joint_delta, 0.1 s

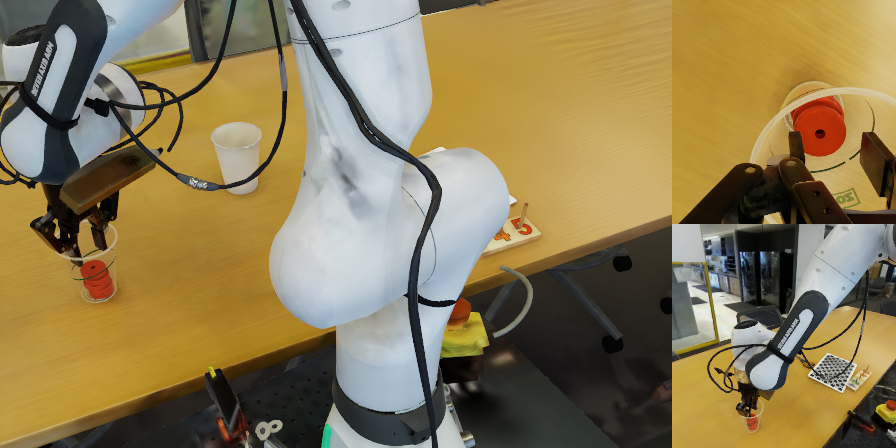R joints 9 19 14 -132 -10 151 7, 482 217 87, 0 0 -100, -41 91 0, 41. Camera -465 319 832, 69 -38 -62, -49 -87 -1

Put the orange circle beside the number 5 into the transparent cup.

R496489505502508485492501
